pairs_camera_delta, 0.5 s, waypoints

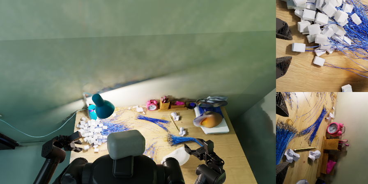R 368 348 1185, -35 -30 89, 92 -30 26, 92. L -433 416 1268, 33 40 85, 37 77 -51, 35. Camera 1388, 3 -56 -83

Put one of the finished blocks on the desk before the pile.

L: position x=+18 y=+26 z=+55 rotation rx=-1.2 ry=+0.6 rz=+5.7 grip=-1
